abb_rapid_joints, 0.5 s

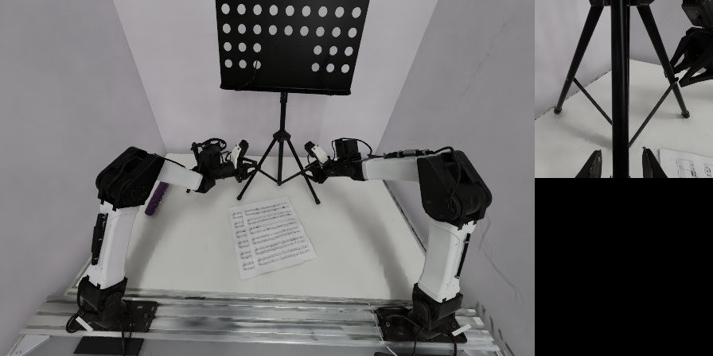R joints 20 112 75 2 -28 -19, 476 -141 143, 52 69 -51, -80 60 -1, 33. L joints -26 126 76 41 37 3, 486 57 155, 46 -88 -14, -88 -47 4, 33. Camera -178 1 665, 76 1 -65, 3 -100 1
T_ROB_R: MoveAbsJ [20.3,111.8,75.4,2.2,-27.6,-18.6], vmax, fine, tool0;
T_ROB_R: g_MoveTo 32.9;
T_ROB_L: MoveAbsJ [-25.7,125.7,76.1,41.3,36.6,2.7], vmax, fine, tool0;
T_ROB_L: g_MoveTo 33.1;

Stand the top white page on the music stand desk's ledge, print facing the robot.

T_ROB_R: MoveAbsJ [20.1,109.7,74.1,1.8,-29.2,-18.2], vmax, fine, tool0;
T_ROB_R: g_MoveTo 34.0;
T_ROB_L: MoveAbsJ [-25.5,124.0,73.2,41.5,37.8,2.9], vmax, fine, tool0;
T_ROB_L: g_MoveTo 33.7;
